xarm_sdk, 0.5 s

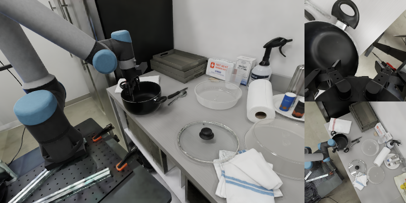R 366 92 151, 1 -1 -100, -68 -73 0, 85. Camera 164 -550 545, 35 75 -56, 87 -49 -12
arm.set_servo_cartesian([366.4, 92.5, 150.8, -180.0, -0.8, -43.0])
arm.set_gripper_position(849)

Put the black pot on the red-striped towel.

arm.set_servo_cartesian([358.3, 99.6, 137.1, -180.2, -0.3, -43.0])
